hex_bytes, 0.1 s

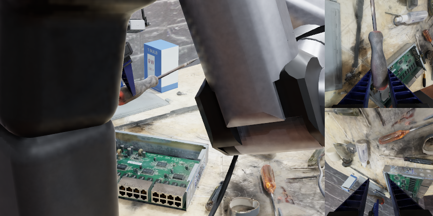R 162 416 839, -15 85 50, -48 38 -79, 46. L -75 431 1010, 44 89 -7, 58 -35 -74, 36. Camera 544, 0 42 91, 100 0 0

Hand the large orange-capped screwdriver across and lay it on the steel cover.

8568298117DE8579709547AB7397CE87C7E081BFFF
